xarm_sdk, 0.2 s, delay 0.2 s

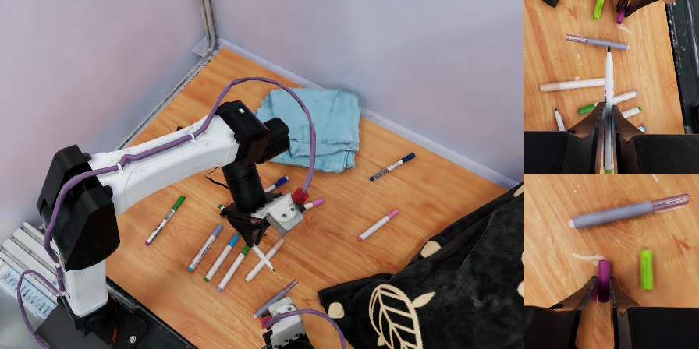R 163 -30 18, 37 60 -71, 86 -52 1, 11. L 272 106 138, -42 -62 -67, -91 24 35, 9. Camera 148 2 772, 36 24 -90, 54 -84 -1
right.set_servo_cartesian([162.7, -29.6, 18.5, 179.5, -44.8, 59.2])
right.set_gripper_position(102)
left.set_servo_cartesian([272.1, 106.0, 137.8, 152.6, -41.3, -85.8])
left.set_gripper_position(89)

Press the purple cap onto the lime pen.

right.set_servo_cartesian([161.6, -31.9, 53.9, 177.9, -43.6, 61.4])
right.set_gripper_position(0)
left.set_servo_cartesian([271.8, 106.1, 137.9, 152.6, -41.3, -85.8])
left.set_gripper_position(0)
